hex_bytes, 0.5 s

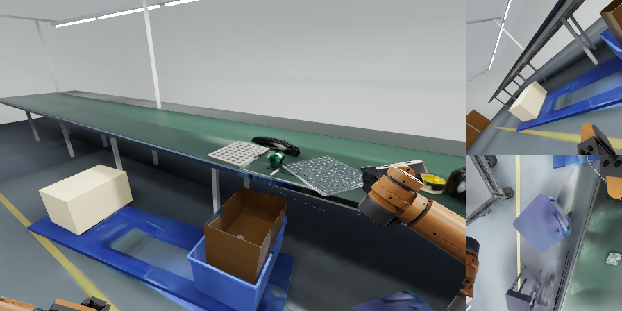R 561 473 675, 7 97 -24, -93 -3 -37, 37, tips -96 -77 145, -96 -113 145, -72 -131 146, -37 -90 43, -19 -109 34. L -498 783 492, -27 38 88, 96 7 26, 151, tips -94 46 167, -183 208 115, -159 232 111, -37 91 42, -18 109 35. Base. Camera 492, 0 40 92, 100 1 0

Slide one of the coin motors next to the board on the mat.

7D980A82D800800800C1A800800800800800800800800800800800800800800800800800800800800800000800800800800800800800800800800800800800800800800800800
